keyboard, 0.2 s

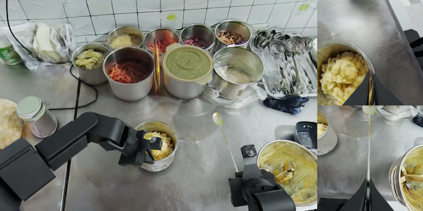R 212 631 199, -4 79 61, 99 -6 14, 5. L -24 692 266, 59 80 -14, -21 -1 -98, 6. Camera 790, 0 83 56, 100 0 0

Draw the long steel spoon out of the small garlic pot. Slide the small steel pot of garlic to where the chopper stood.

R> a6 f26 s6 i3 e6 j1 x5 L> a27 s7 q2 x6
